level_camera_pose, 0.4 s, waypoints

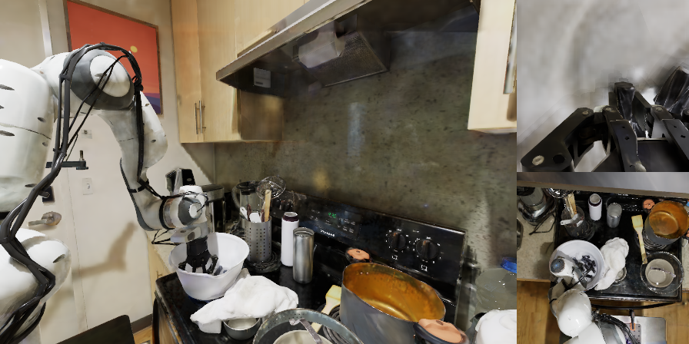R -207 481 666, 6 98 -17, 93 0 38, 16. Camera 502, 0 13 99, 100 1 0
R448620416506598483593500538016

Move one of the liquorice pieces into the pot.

R448597416506598483593500538016
